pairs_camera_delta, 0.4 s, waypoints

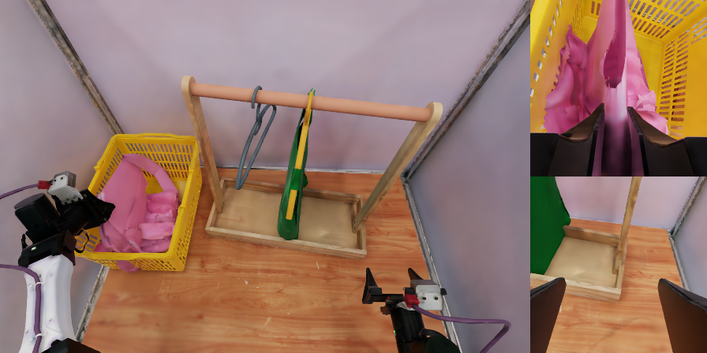R 290 223 631, 4 -80 60, 99 -5 -12, 89. L -457 85 783, 2 -46 89, 95 -27 -16, 21. Camera 949, 0 -58 -82

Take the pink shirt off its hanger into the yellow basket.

R: position x=+0 y=+0 z=+0 | L: position x=-6 y=+14 z=+20 rotation rx=-7.3 ry=+0.9 rz=-2.1 grip=-12
